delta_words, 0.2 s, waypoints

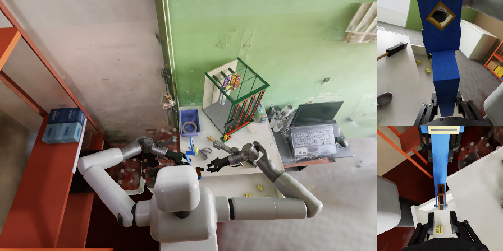R 101 1089 388, -79 61 -10, 20 40 89, 26. L -13 1084 420, 93 16 -33, -24 -41 -88, 30. Camera 1241, -1 85 52, 100 1 0

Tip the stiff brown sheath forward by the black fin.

R down 1 near 1 tipnear 1 close 1 L right 0 tipaway 0 close 30
